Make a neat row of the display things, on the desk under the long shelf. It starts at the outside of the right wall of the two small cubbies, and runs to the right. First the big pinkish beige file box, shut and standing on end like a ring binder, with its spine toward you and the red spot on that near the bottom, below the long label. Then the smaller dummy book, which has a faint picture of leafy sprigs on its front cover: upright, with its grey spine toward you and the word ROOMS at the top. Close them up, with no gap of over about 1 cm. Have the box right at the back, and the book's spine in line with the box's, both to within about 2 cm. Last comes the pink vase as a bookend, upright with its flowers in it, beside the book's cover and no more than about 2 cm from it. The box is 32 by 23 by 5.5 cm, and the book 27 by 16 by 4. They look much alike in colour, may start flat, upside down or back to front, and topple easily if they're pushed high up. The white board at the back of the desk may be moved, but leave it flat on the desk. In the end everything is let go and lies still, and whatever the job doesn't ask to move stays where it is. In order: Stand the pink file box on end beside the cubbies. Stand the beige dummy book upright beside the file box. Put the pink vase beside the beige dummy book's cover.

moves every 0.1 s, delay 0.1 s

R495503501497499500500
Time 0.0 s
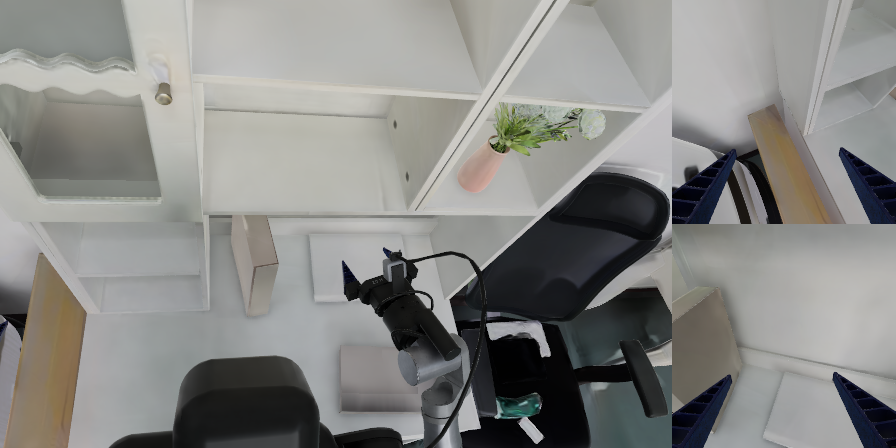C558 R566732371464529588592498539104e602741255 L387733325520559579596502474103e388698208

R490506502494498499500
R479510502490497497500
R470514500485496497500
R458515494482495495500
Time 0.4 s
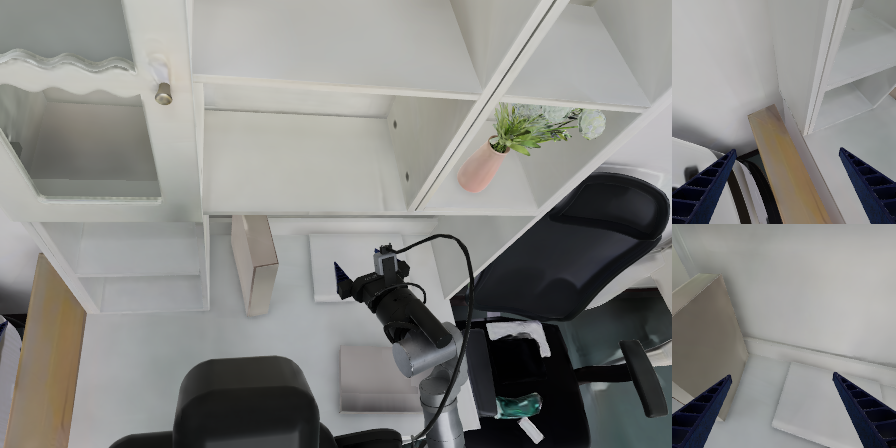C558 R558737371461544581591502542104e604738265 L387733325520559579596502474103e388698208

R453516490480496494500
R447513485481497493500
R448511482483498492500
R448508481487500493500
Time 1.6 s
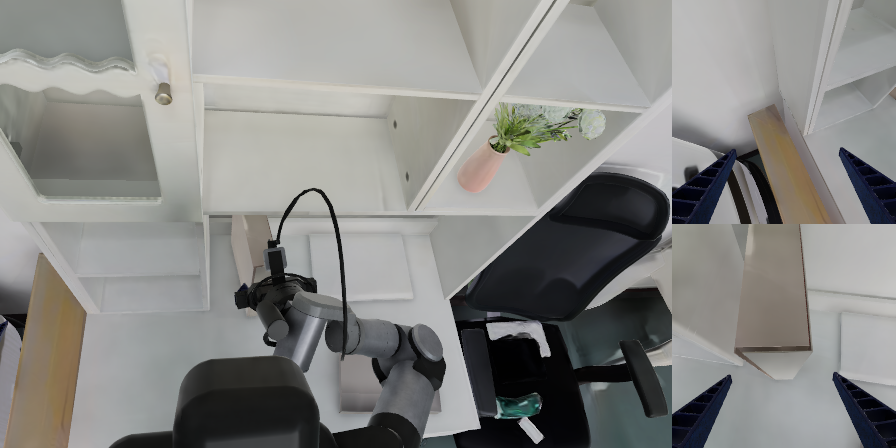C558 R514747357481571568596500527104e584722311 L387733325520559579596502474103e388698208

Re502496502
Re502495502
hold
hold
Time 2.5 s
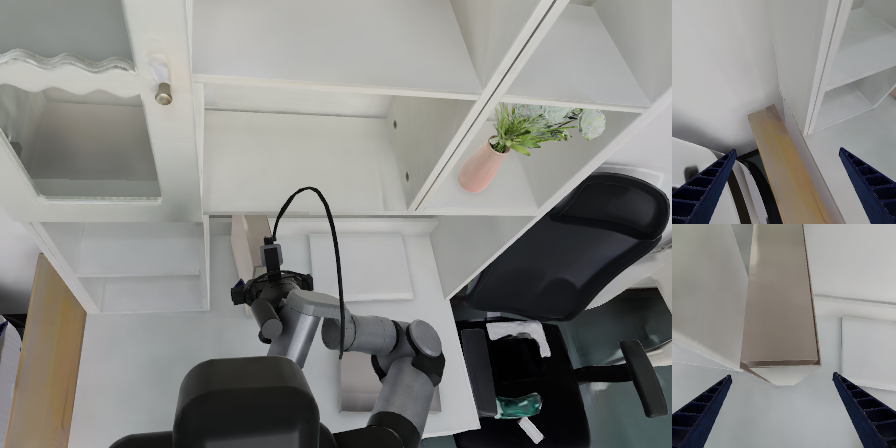C558 R511747362480571568596501528104e583719313 L387733325520559579596502474103e388698208

R497499518
R497500514
R496500514
R496500511e501485506
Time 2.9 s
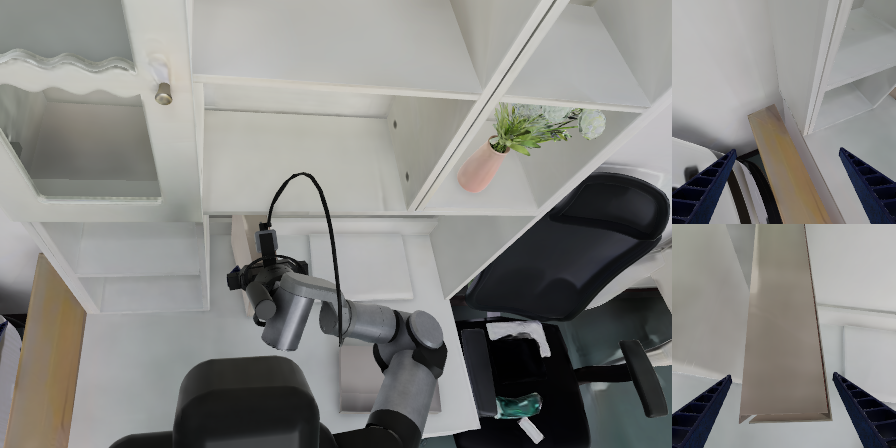C558 R509746369481571568596500527104e582714316 L387733325520559579596502474103e388698208

R498501505501500500460e503486504
R502500503501500499460
R501501500500500499460
R501499501500500500460
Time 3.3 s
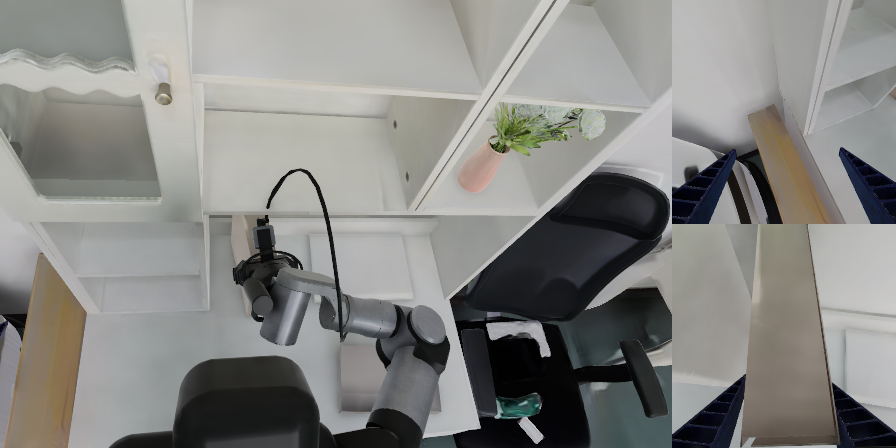C558 R508747370481570568596500527058e582711317 L387733325520559579596502474103e388698208

R501500501500500500460
R501500501500501500460
R501499501500501500460
R501500500500500500460
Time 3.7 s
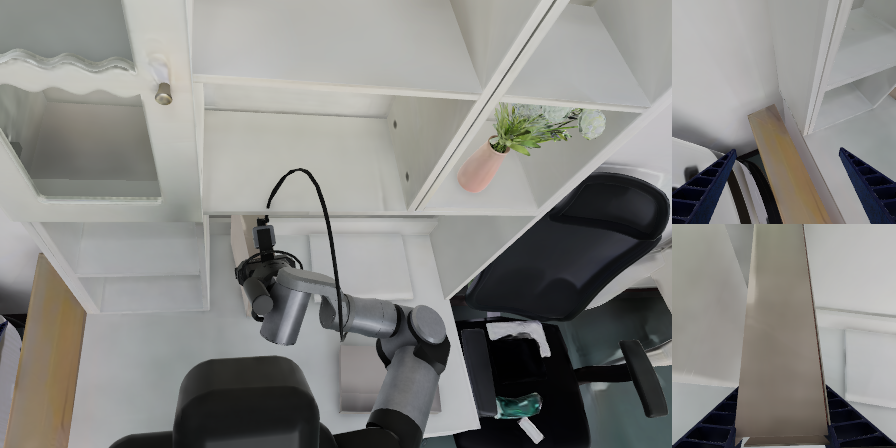C558 R509747370481570568596500527056e582711317 L387733325520559579596502474103e388698208

R501495497
R502491493
R502488492
R501486493e504481504
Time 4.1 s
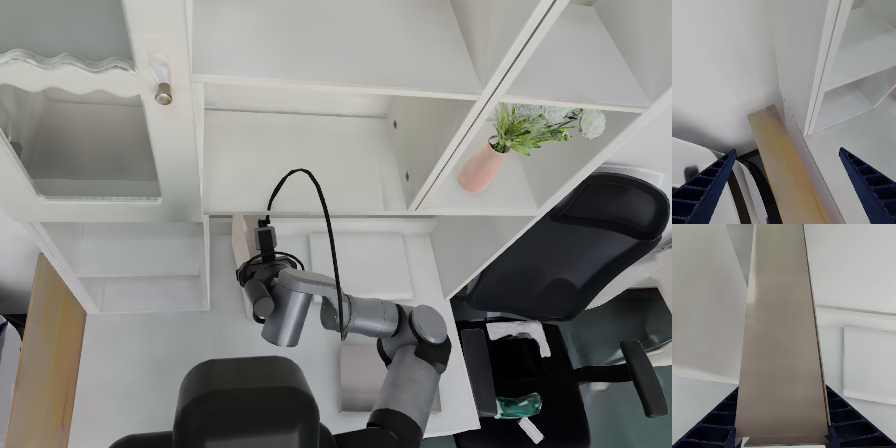C558 R510745367481571568596500527056e583709317 L387733325520559579596502474103e388698208

R500490497e504483503
R500494500
hold
hold
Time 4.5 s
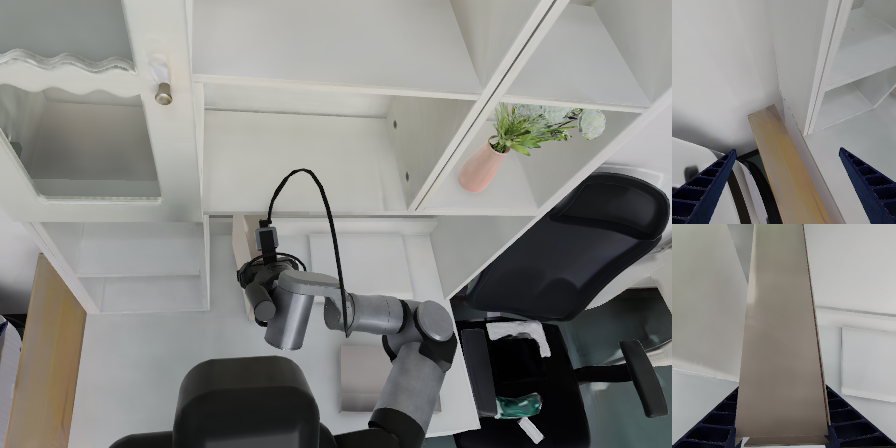C558 R510743366481571568596500527056e584706318 L387733325520559579596502474103e388698208

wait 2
R502500499500497500490 L505501500500502500500
R504500498500495500490 L511501501500505500500
R509501494500490500490 L522503501499509500500
R512501491501485501490e540490479 L530503502499512500500
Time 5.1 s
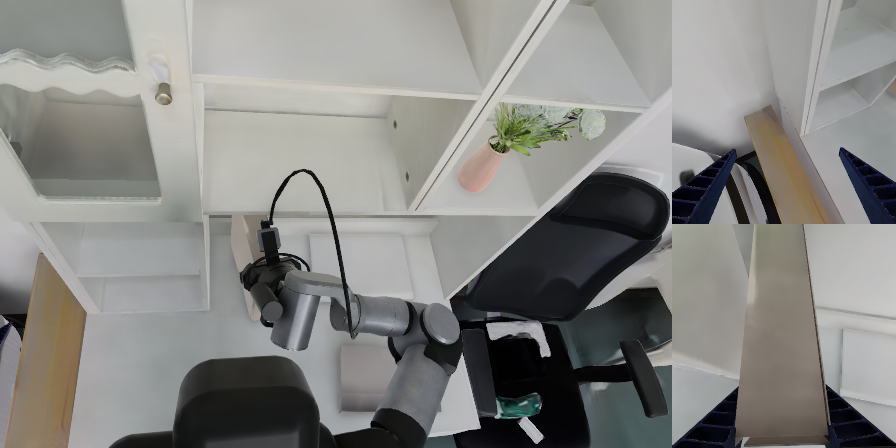C558 R511742365475571566593500536056e591704314 L391734325525559577594502467103e387698209

R520501489500481501490e549485468 L538504501499516500500
R523500486500479500490 L542504501499518500500
R526499484500480500490 L543504501499518500500
R526499480500479500490 L543504500499519500500
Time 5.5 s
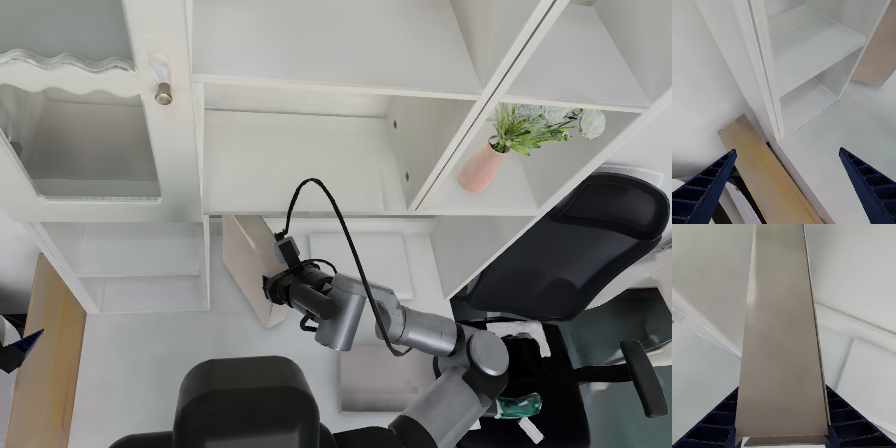C558 R520743359455571555577500563056e609696300 L407735326543560568584502445103e385698215

R526500478500481500490 L543504498499519500500
R524501477500483501490 L541504498499518500500
R519501476500484501490 L541504497499519500500
R517501477500486500490 L541503496499519500500
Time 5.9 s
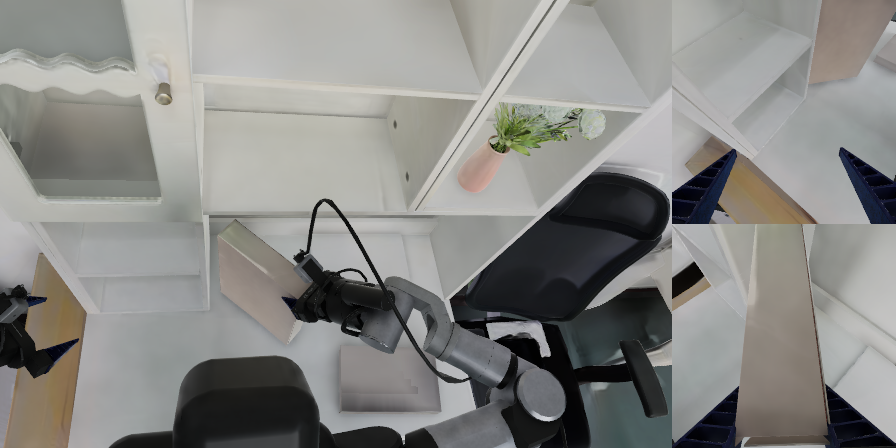C558 R529742348441570540556500583056e619682283 L425737325560560552565501424103e381697224

R509501477500485500490 L540503496499518500500e493501527
R504501477499485500490 L539503495499518500500e494503529
R494501477499483500490 L538502495500518500500
R486500477500480500490 L535502495500517500500
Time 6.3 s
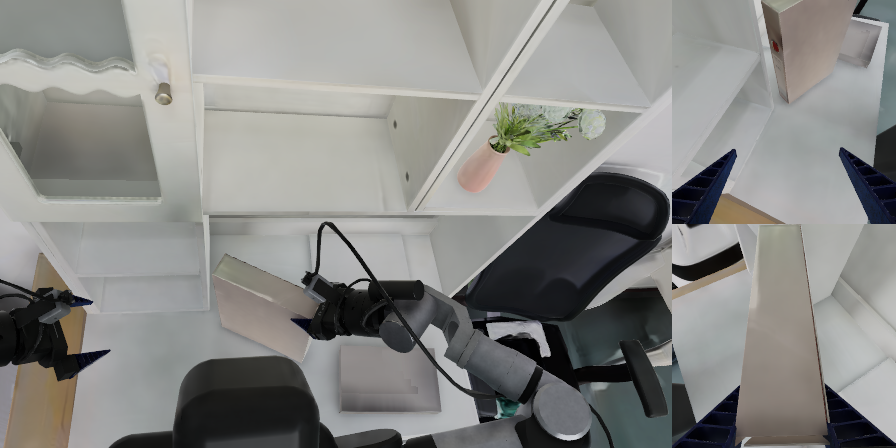C558 R530743338434571524534499594056e620675278 L442738322572561534543500410103e379696235

R477499475499478501490 L533501495500516500500
R473498478500478501490 L532501495500515501500e500512531
R472497483501480501490e490542529 L529501495500514501500e502524530
R474496486500483501490e486535529 L529498495500514499500
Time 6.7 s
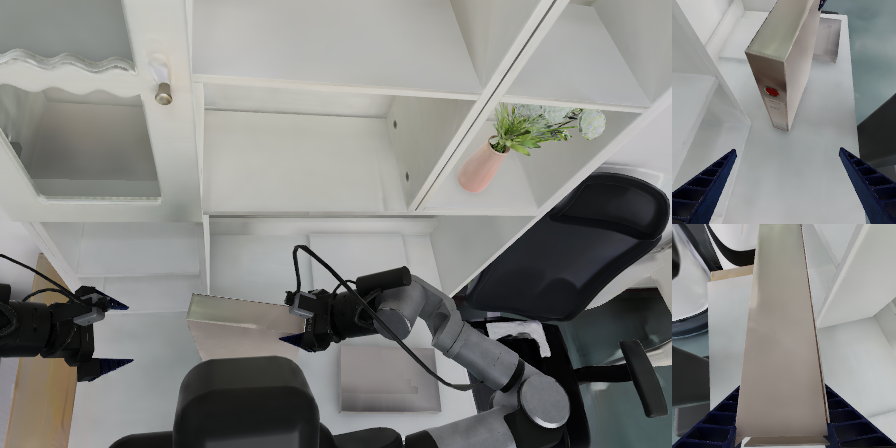C558 R520743328429571502502500600056e619687285 L455739319577562517521500402103e378696247

R481496490500488501490 L520499497500509500500
R487497494500492500490 L513500498501506500500e505520515
R494499497500496500490 L506500499500503500500e504518508
R497499499 L503498501
